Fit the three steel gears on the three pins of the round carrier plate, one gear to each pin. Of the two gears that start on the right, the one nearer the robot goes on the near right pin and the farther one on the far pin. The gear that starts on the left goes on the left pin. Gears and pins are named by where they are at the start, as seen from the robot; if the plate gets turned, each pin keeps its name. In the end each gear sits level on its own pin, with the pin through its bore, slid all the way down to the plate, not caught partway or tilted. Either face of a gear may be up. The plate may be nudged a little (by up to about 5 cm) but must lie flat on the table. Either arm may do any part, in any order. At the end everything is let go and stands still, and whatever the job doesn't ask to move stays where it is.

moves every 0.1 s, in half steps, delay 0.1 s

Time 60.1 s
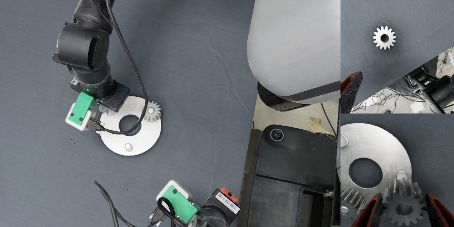C571 R470692324500600497412501548042 L519678266505595530563474573091

R500506492
R500508492
R501506494
R501504496
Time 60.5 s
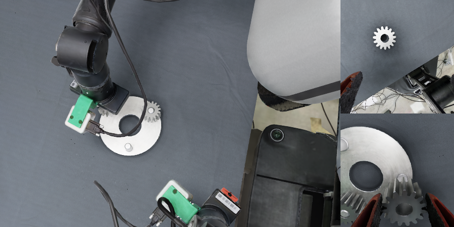C571 R470693323500600497412501548042 L519678266505595530563474573091

R502504498
R502504498
R502504498
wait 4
R498502498
R498504498
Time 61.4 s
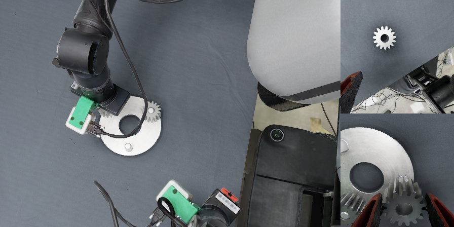C571 R470694323500600497412501548042 L519678266505595530563474573091

R496506499
R498504498
R500506498
R500506498
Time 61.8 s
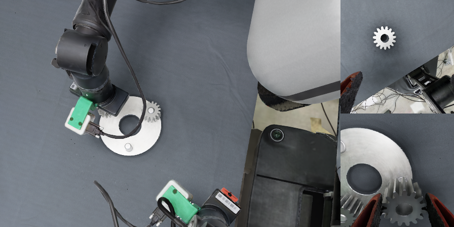C571 R470694323500600498412501548042 L519678266505595530563474573091

R500508498
R500508498
R500508498
R500510498
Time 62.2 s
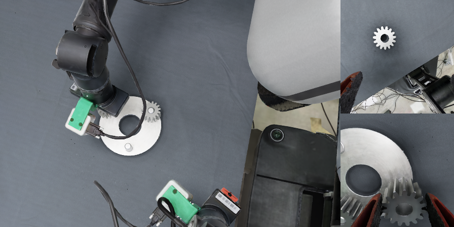C571 R470695323500600498412501548042 L519678266505595530563474573091

R498512498
R498514498
R500516498
R502512498
R500506498
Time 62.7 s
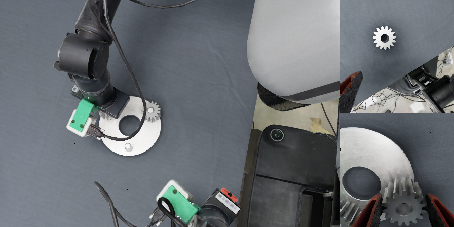C571 R470698323500600498412501548042 L519678266505595530563474573091

R500508498
R500508498
R502508498
R500508498
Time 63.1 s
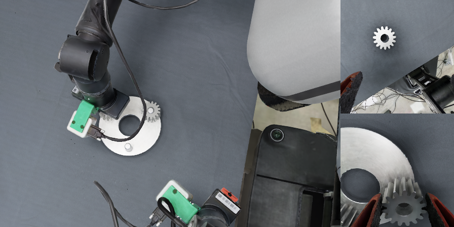C571 R470699323500600498412501548042 L519678266505595530563474573091

R500508498
R500508498
R502506498
R502506498
